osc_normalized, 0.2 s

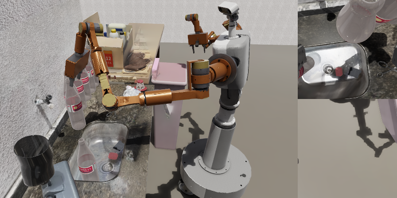R 377 -461 168, -23 4 -97, 97 1 -23, 84. L 709 606 329, 31 9 -95, 30 -96 1, 68. Base. Head 36 38. Camera -66 1264 862, 39 -73 -56, -88 -47 0

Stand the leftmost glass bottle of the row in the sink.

[0.000, 0.000, 0.000, 0.000, 0.000, 0.000, -1.00, 0.148, -0.003, 0.211, 0.005, -0.033, -0.011, -0.64, 0.000, 0.000, -0.002, 0.000, 0.000]
